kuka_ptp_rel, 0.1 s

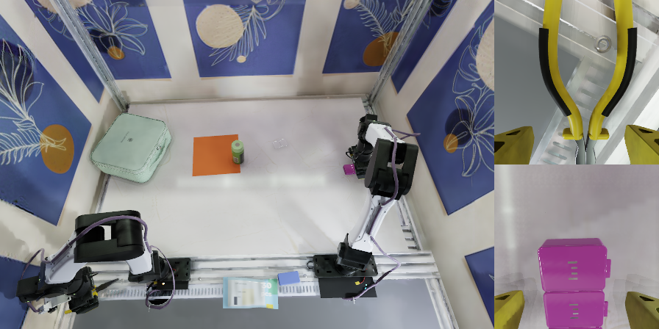R joints -15 118 83 -53 7 72, 367 -431 15, -1 -13 -99, -100 -5 2, 68. L joints 105 78 36 -40 -2 -11, -65 518 25, -8 14 -99, 89 46 -1, 61. Camera -160 -5 959, 51 1 -86, -2 -100 -3

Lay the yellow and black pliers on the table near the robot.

R: PTP_REL {A1 -0.03, A2 0.02, A3 0.09, A4 -0.10, A5 0.00, A6 0.00}
R: GRIP(67.8)
L: PTP_REL {A1 0.00, A2 0.37, A3 -0.48, A4 0.92, A5 0.00, A6 0.00}
L: GRIP(60.5)
